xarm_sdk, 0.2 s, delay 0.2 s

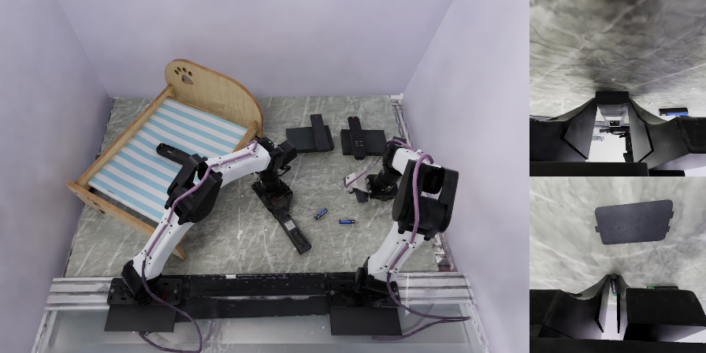R 305 -416 13, 1 4 -100, 100 4 1, 9. L 254 -74 18, -19 -14 -97, 52 -85 2, 41. Camera -168 -15 958, 50 -1 -86, 1 -100 2
right.set_servo_cartesian([305.4, -415.5, 13.2, 179.5, -2.3, 92.2])
right.set_gripper_position(93)
left.set_servo_cartesian([253.9, -73.6, 17.8, 179.0, 13.7, 31.2])
left.set_gripper_position(399)

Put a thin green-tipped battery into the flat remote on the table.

right.set_servo_cartesian([303.1, -410.1, 45.8, 179.5, -2.8, 91.6])
right.set_gripper_position(0)
left.set_servo_cartesian([253.8, -73.6, 17.7, 179.0, 13.8, 31.2])
left.set_gripper_position(0)
